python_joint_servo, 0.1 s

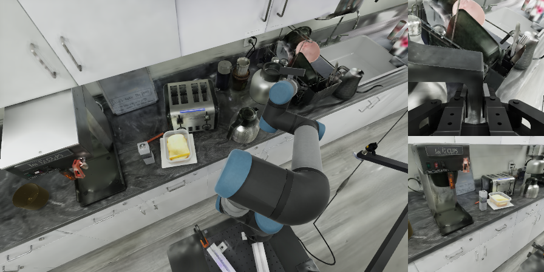R joints -221 -97 124 -174 -100 -11, -291 -483 315, -67 -52 -53, -71 66 25, 13. Camera 282 77 989, -13 -50 -85, -97 26 0
arm.servo_j([-3.851, -1.701, 2.160, -3.038, -1.738, -0.188])
arm.gripper.move(0.013)

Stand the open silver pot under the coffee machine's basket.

arm.servo_j([-3.706, -1.823, 2.199, -2.951, -1.859, -0.107])
arm.gripper.move(0.000)
